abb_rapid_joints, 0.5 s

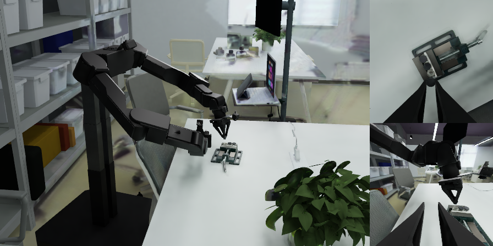R joints -58 21 73 -44 -11 68 -62, 483 -40 147, -17 98 9, 99 17 0, 27. L joints 61 -19 -73 75 62 32 -72, 558 77 98, 26 -9 -96, -35 -94 0, 18. Camera 983 -1670 813, -32 88 -34, 94 34 0
T_ROB_R: MoveAbsJ [-58.2,21.0,73.1,-43.6,-10.8,68.2,-62.3], vmax, fine, tool0;
T_ROB_R: g_MoveTo 27.3;
T_ROB_L: MoveAbsJ [60.7,-19.0,-73.1,74.6,62.4,31.8,-72.0], vmax, fine, tool0;
T_ROB_L: g_MoveTo 17.8;

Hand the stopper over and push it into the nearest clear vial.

T_ROB_R: MoveAbsJ [-58.3,21.0,73.1,-43.5,-10.7,68.2,-62.5], vmax, fine, tool0;
T_ROB_R: g_MoveTo 28.2;
T_ROB_L: MoveAbsJ [60.4,-18.4,-73.4,72.8,62.6,30.7,-71.3], vmax, fine, tool0;
T_ROB_L: g_MoveTo 0.0;
